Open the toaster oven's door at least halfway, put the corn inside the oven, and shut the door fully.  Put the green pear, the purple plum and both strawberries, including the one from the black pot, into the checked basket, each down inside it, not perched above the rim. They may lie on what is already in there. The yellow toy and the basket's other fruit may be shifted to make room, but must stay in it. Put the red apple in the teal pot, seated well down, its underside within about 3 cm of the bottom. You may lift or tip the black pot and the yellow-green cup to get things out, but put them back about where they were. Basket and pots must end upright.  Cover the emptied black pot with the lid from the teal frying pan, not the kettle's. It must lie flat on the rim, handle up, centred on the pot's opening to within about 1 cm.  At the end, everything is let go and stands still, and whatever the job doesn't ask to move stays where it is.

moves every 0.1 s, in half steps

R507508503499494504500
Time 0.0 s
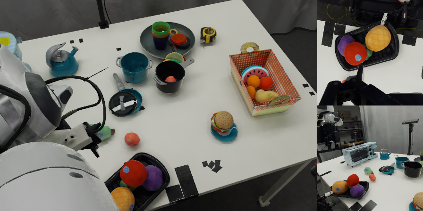C556 R454667316528595488414519452088e500565229

R516514508498486506500
R532530516497472514500
R547542524496460518500
R560552527496450522500
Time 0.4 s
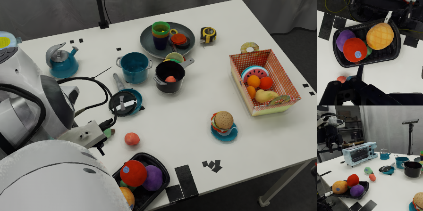C556 R457672319524596488421513441088e501565230

R569554528497444525500
R571554527501440526500
R571552527503438525500
R568550523506438524500
